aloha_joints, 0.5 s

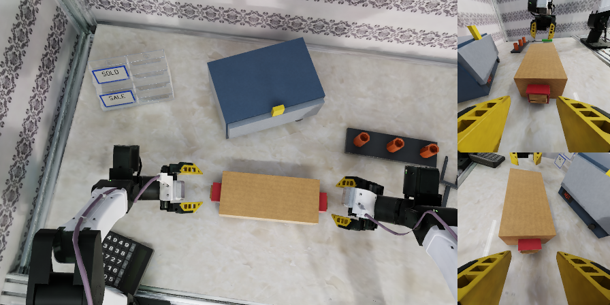R joints 3 96 56 -34 -50 -80, 315 -162 93, 13 77 -63, 99 -6 14, 63. L joints 5 104 44 -14 75 79, 306 174 79, 16 -95 -27, -98 -14 -10, 63. Camera 188 83 946, 24 3 -97, 13 -99 0
[0.088, 1.814, 0.772, -0.238, 1.305, 1.382, 0.68, 0.058, 1.680, 0.974, -0.596, -0.873, -1.392, 0.68]

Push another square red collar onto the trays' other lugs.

[0.103, 1.816, 0.770, -0.270, 1.310, 1.409, 0.68, 0.045, 1.666, 0.960, -0.596, -0.873, -1.392, 0.68]
